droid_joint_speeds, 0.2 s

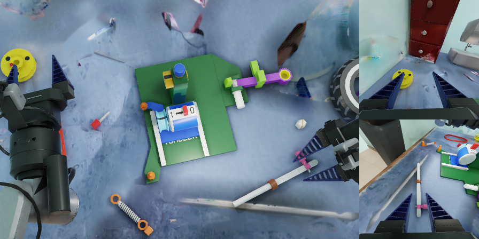R joints 103 -142 -73 -74 -160 73 132, 279 -263 46, -31 72 -62, 90 44 6, 39. L joints 6 10 -10 -112 -47 25 26, 483 259 82, 98 16 -12, 18 -97 17, 79. Camera 155 -2 858, 27 -3 -96, -1 -100 3

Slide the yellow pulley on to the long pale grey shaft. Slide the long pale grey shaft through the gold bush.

[0.03, 0.00, -0.05, 0.00, 0.03, 0.00, 0.02, 0.63, 0.15, 0.01, 0.06, 0.13, -0.25, 0.11, 0.09, 0.23]
